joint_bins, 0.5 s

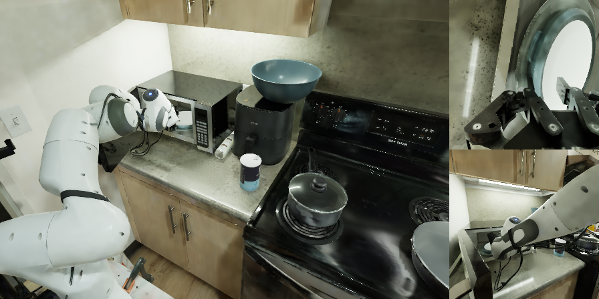R joints -141 -60 162 -71 19 169 93, 815 372 88, 62 18 -77, 74 20 64, 37. Camera -117 -436 771, 71 39 -58, 48 -88 0

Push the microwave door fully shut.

159 183 109 55 154 139 104 107
